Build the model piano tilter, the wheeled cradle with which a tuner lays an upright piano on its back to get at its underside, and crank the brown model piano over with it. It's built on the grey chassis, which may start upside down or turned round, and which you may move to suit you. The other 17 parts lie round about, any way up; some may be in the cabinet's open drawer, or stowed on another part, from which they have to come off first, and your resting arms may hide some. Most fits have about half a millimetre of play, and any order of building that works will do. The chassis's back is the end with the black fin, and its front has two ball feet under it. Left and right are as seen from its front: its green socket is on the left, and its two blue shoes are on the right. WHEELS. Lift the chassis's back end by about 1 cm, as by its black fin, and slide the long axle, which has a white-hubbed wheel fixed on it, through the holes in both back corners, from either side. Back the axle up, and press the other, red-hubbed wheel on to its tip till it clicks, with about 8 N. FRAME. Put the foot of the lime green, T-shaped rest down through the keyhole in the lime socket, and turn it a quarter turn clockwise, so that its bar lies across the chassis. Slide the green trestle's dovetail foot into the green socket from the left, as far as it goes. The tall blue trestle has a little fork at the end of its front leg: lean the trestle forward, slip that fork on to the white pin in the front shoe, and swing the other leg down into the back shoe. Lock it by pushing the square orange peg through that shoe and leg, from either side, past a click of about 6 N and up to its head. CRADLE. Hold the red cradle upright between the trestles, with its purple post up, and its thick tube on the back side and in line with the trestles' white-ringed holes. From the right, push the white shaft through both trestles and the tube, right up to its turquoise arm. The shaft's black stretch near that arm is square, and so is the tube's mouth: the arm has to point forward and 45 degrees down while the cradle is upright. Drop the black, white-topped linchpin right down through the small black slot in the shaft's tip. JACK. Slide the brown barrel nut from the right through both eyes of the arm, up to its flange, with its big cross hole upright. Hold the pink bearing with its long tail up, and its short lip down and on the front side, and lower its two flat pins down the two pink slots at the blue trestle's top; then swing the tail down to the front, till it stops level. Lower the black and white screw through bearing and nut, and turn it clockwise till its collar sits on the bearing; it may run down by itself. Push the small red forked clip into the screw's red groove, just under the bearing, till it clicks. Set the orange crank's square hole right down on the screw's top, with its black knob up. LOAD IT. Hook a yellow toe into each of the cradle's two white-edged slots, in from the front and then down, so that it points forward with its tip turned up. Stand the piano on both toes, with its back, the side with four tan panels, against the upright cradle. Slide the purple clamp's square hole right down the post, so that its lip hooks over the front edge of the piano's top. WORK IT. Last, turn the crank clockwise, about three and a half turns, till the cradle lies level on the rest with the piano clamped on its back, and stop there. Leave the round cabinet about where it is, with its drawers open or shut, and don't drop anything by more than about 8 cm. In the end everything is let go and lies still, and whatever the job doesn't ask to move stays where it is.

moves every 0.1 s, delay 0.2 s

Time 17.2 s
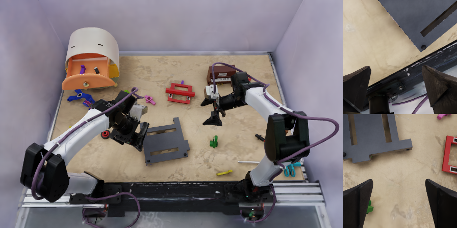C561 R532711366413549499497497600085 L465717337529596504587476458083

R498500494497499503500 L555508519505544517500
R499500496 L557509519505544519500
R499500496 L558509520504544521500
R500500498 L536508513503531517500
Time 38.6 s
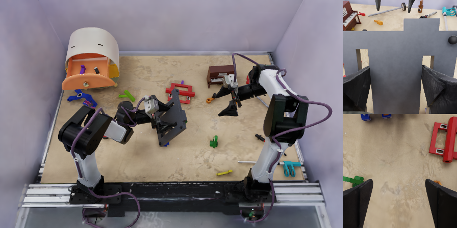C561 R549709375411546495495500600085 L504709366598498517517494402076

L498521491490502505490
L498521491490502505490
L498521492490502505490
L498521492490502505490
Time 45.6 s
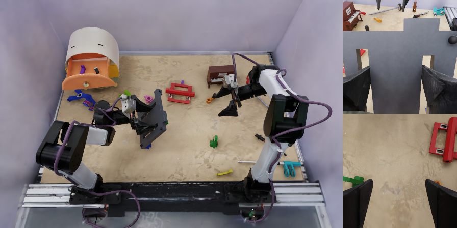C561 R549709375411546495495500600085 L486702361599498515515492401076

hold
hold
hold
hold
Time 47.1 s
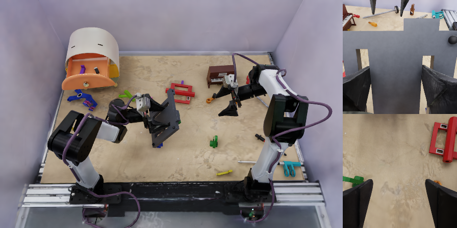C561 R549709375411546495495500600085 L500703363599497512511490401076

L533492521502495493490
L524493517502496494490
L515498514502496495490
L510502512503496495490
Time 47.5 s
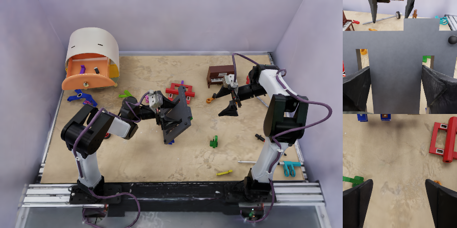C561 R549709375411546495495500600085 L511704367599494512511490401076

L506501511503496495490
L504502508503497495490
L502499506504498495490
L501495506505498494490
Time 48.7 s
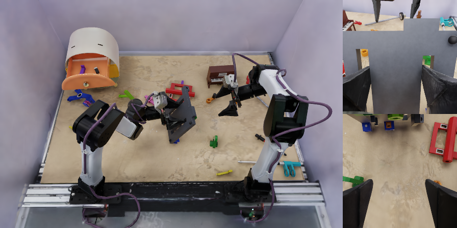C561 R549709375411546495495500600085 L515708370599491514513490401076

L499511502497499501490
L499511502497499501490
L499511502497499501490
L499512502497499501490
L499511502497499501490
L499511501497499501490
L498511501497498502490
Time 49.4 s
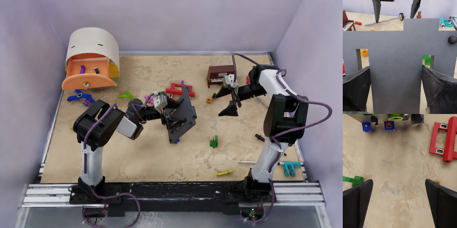C561 R549709375411546495495500600085 L515708370599490514513490401076

L498511501497498502490
L498510501497498502490
L498510501497498502490
L498510501497499502490
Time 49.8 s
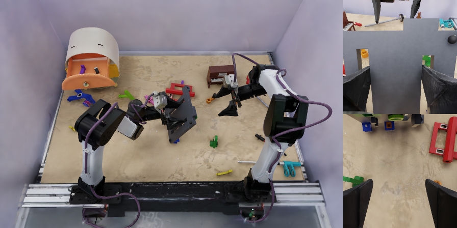C561 R549709375411546495495500600085 L515708370599490513512490401076

L498510500497499502490
L498510500497499502490
L498509499497499502490
L498509499497499503490
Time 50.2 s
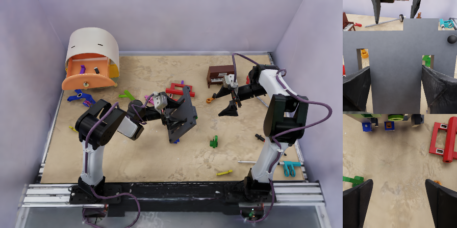C561 R549709375411546495495500600085 L516708370598489514513491401076

L498509499497499503490
L498509499496500502490
L498509499497500502490
L498509499497500502490
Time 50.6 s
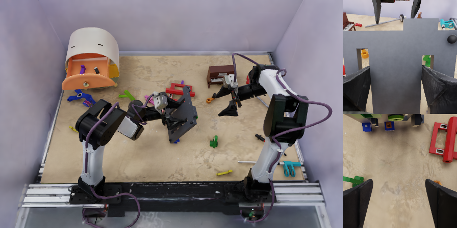C561 R549709375411546495495500600085 L516708370598489514513491401076

L498508499497500502490
L498508499497500502490
L499503496501500501508
L501499494506500500500
L496498495506500501500
L491497497504500501500
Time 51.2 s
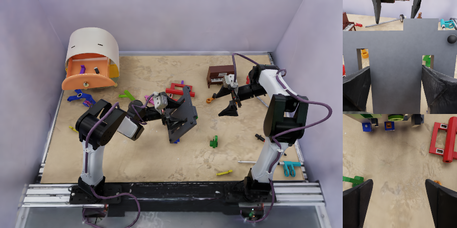C561 R549709375411546495495500600085 L516708370598489514513491401076

L490497499
L488497499
L487496498
L487496498
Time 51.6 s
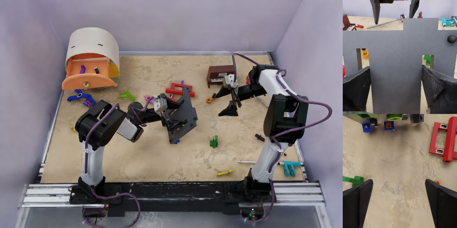C561 R549709375411546495495500600085 L515708369598489515514495401076

L486495497
L486495497
L486495497
L489495497
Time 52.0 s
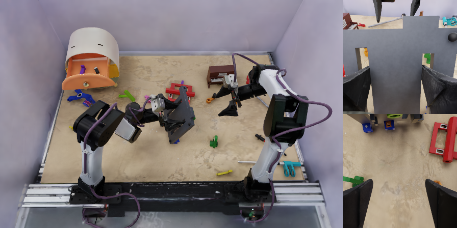C561 R549709375411546495495500600085 L513708369598489516515495401076

L492495498
L495495498
L495495498
L495495498
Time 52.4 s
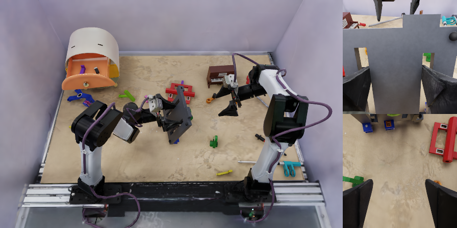C561 R549709375411546495495500600085 L511708369598489516515495401076

L495495498
L496495499
L497496499
L498495499
L498496499
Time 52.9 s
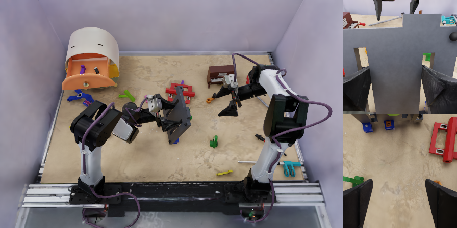C561 R549709375411546495495500600085 L510708368598490515515495401076

L499496499
L500496499
L501496500
L501496500
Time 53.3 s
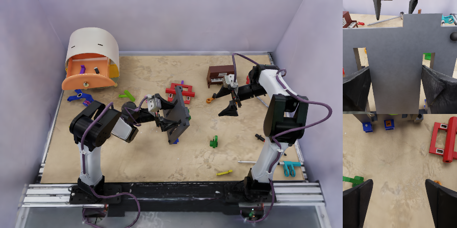C561 R549709375411546495495500600085 L509708368599490514514495401076

L501496500
L501496500
L501496500
L501496500
L501496500
L501496500
L501496500
L501496500
L501496500
L501496500
L501496500
L497497499500500500500
L493497499499500502500
L490497498499500503500
L488497497499501503500
L489498497500501503500
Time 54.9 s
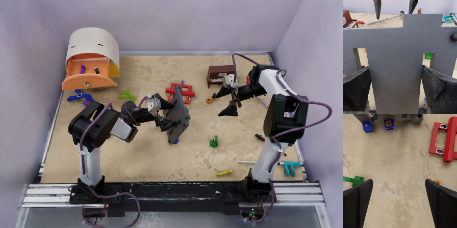C561 R549709375411546495495500600085 L508708368599492515514494401076

L489499497
L490499496501501502500
L489499496502501503500
L489500496501501503500
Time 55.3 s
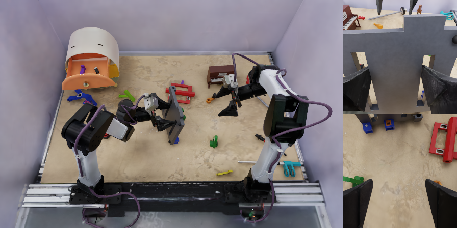C561 R549709375411546495495500600085 L505708368599495515515492401077

L489500497501501503500
L493500497
L494500497502502502500
L493500498
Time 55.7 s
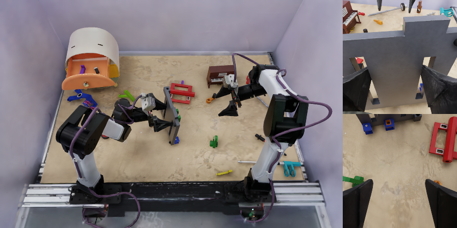C561 R549709375411546495495500600085 L501708367599498515515492401077

L493500498
L492501498501501502508
L491501499
L492501499
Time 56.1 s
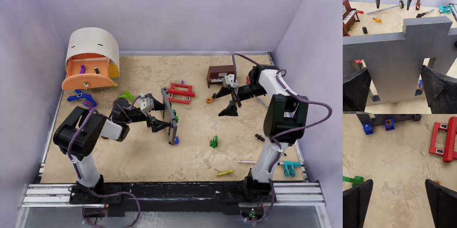C561 R549709375411546495495500600085 L500708366599500514514493401077

L495500500
L497500501
hold
hold
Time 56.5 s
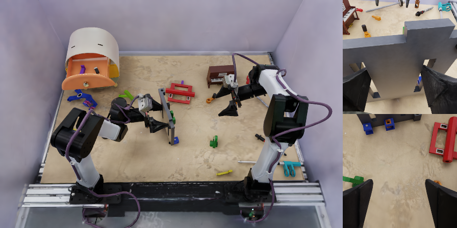C561 R549709375411546495495500600085 L498708366599501513513493401077

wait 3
R485504497502504503500 L499500501501500500490
R470507494504508505500
R446511488505511515500 L500500501501501500490
R427503492510512523500 L501500501501502500490
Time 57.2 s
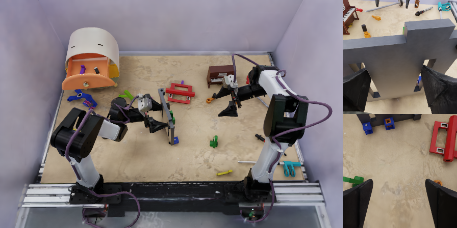C561 R548711373411546496497502600085 L498708366599501513513493401077

R416498498510504533500 L501499500500504500490
R408501499507497541500 L502499500500505500490
R404503492504490541500 L503499500500506500490
R397502483503483540500 L504499501500506500490
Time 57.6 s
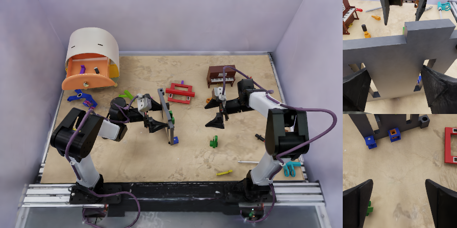C561 R535718367408539504506503600085 L497708366599501512513493401077

R401501476502482536500 L505499501499507500490
R407499469502482532500 L506499501499507500490
R419492465503482528500 L506499501499506500490
R433486464504484524500 L506499500499505500490
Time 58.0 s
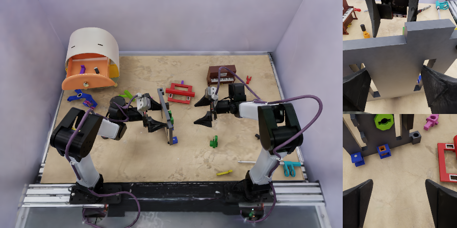C561 R523723373403525507508504600085 L497708366599501510510493401077

R446483465505486521500 L506499499500504499490
R460481469505488517500 L506499499500504499490
R473480476506491513500 L505499499500504499490
R484480486507495510500 L504499499
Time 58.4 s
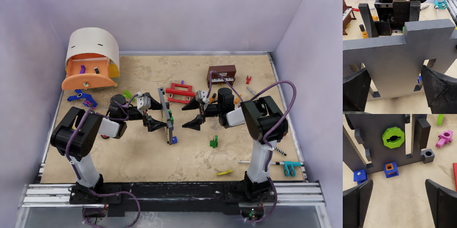C561 R510725368401512499499507600085 L497708366600502508508493401077

R493480496508498507500 L503499498
R496485501507500505500 L503499498
R497492500505500503500 L502499498
R497496500504500502500 L501499499
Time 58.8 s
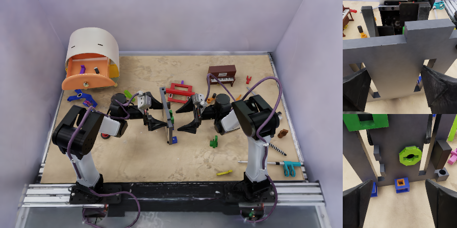C561 R506721364400504493493505600085 L498708367600501506506493400077

R497498499503500501500
R497499499
R498499499
hold
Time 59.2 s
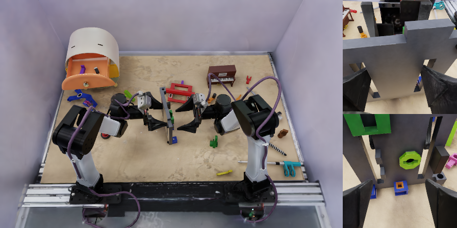C561 R505720364400502492492502600085 L498708367600501506506493400077

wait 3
R498501503500498500500
R496502504500495500500
R495502504500495500500
R494501506500494500500
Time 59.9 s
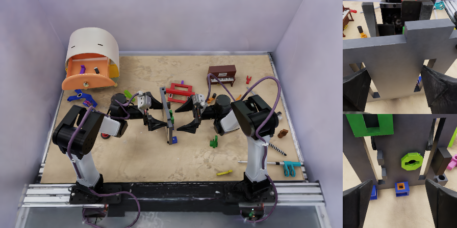C561 R505720363400502492492501600085 L498708367600501506506493400077

R494501504499494499500
R495500503499494499500
R497501502499496499500
R498502501500497500500
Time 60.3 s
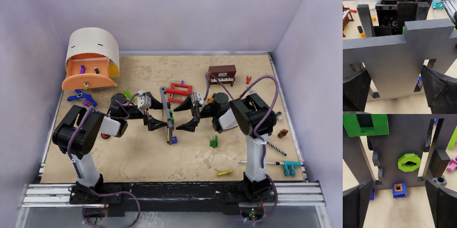C561 R504720365401502488488501599085 L498708367600501506506493400077

R499501501
R499501502
R499499502
R499498502
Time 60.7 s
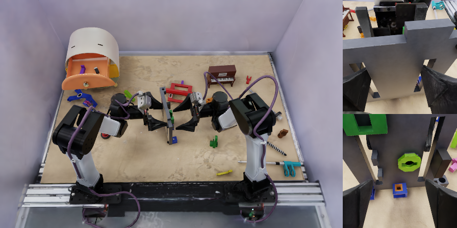C561 R503721365401503486486502599085 L498708367600501506506493400077

R499498502
hold
hold
hold
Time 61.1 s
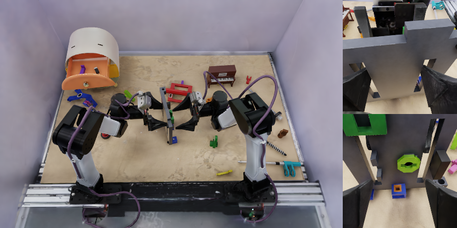C561 R503721365401502485485501599085 L498708367600501506506493400077

hold
R497500500
R495500500
R490499499499499500500
R487499498499498499500
R486500498
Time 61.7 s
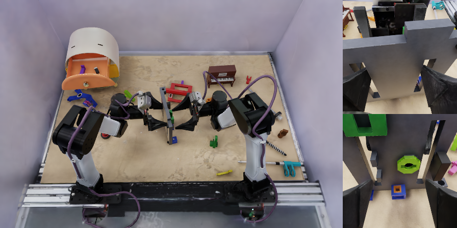C561 R502721365401502484484500599085 L498708367600501506506493400077

R486501498
R487501499
R488501501
R489501503
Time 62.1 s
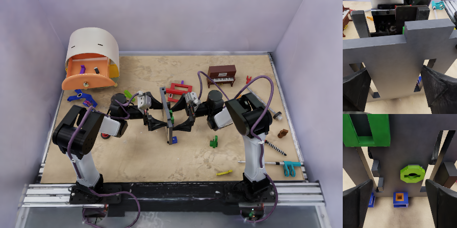C561 R498720363402502479479501598085 L498708367600501506506493400077

R490501503
R488501502
R487501502
R486501501
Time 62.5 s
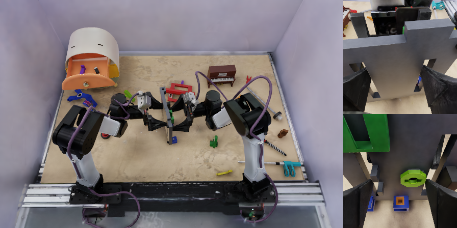C561 R497720363402503480480501598084 L498708367600501506506493400077

R485501500
R487501500 L502500498
R487501499 L502500497
R488501499 L502500497
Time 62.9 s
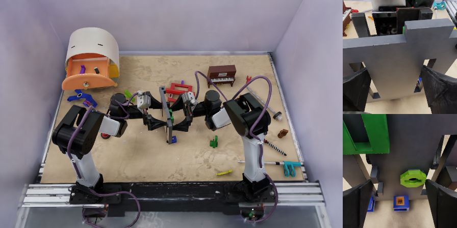C561 R496720364402503481481502598084 L497708367600501507507493401077

R488501499 L502500496
R488501498 L502500496
R488501498 L502500496
R488501498 L502500496
R489501498 L502500496
R492501500500500501500 L502500496
R495501502 L502500496
R497501502 L502500496
R500501502 L503500496
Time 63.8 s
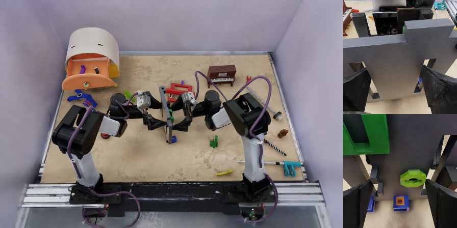C561 R496720364402502481481501598084 L497708368600501508508492401077

R505500503 L502500496
R506499504500501501500 L500500498
R508500505
R508500505
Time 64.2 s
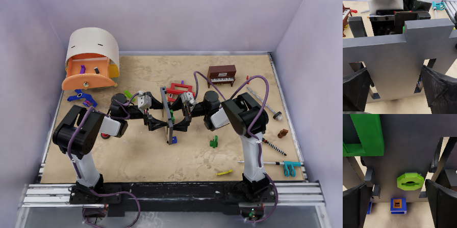C561 R495721364402502480480501598084 L498708367600501506506492401077

R508499505
R507498506
R506499505
R505499505
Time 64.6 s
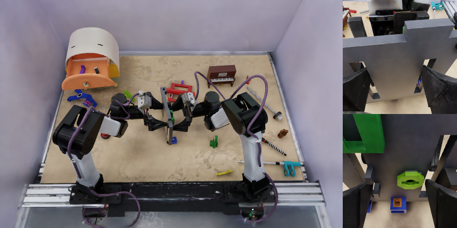C561 R496721363402501479479501598084 L498708366600501506506492400077

R505499505
R505500505
R504500505
R503500503
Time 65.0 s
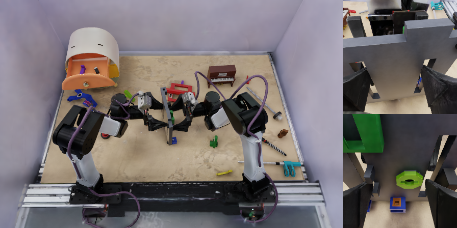C561 R496721364402501480480501598084 L498708366600501505505492400077

hold
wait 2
R500499498500502501500
R499499495499503501500
R499499493499503501500
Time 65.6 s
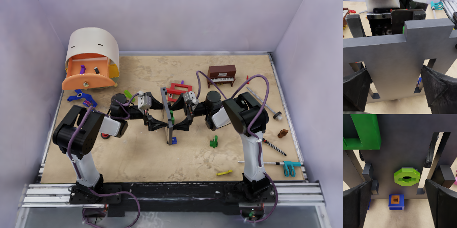C561 R497721365402501481481501598084 L498708366600501505505492400077

R499501494498503500500
R498500496
R497499498
R498499498
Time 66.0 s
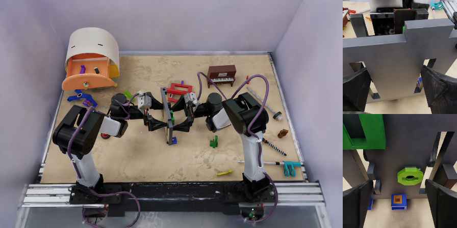C561 R497721364402500482482501598084 L498708366600501505505492400077

R498499498
R498499498
R498497499
R498497499
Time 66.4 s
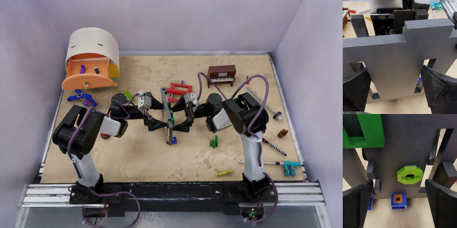C561 R497721364401500483483502599084 L498708366600501505505492400077

R498496498
R498496498
R499496498
R499496499
